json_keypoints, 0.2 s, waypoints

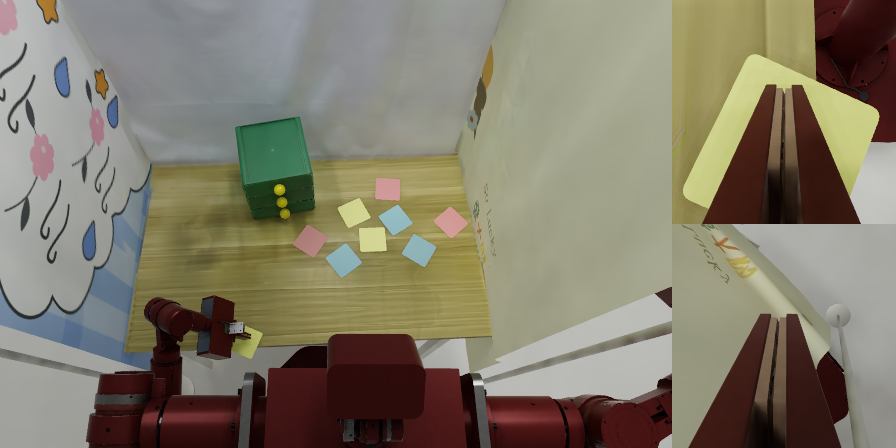R 264 -483 489, 29 1 -96, -65 -73 -21, 0. L 219 279 45, -5 -53 -85, -100 -3 8, 0. Camera -1 53 1313, 40 -1 -92, 0 -100 1
{"right": {"points": [229.4, -485.1, 604.3, 270.4, -476.1, 491.4, 257.3, -490.7, 487.3]}, "left": {"points": [224.7, 342.5, 146.6, 209.1, 278.3, 45.9, 229.0, 279.0, 44.4]}}

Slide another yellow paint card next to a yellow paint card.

{"right": {"points": [229.6, -485.2, 604.5, 270.4, -476.1, 491.6, 257.4, -490.7, 487.4]}, "left": {"points": [224.6, 342.6, 146.6, 209.0, 278.4, 46.0, 229.0, 279.1, 44.4]}}
